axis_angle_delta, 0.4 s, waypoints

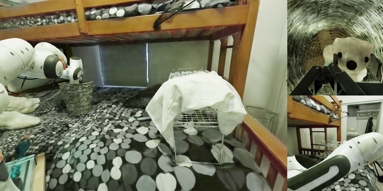R 374 816 191, -1 47 -88, 95 28 14, 51. Camera 226 -500 514, 50 81 -29, 84 -54 -4

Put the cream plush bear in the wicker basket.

position: -0.1 0.0 0.1; rotation: 0.50 0.87 -0.02 0.5; gripper: 7.8
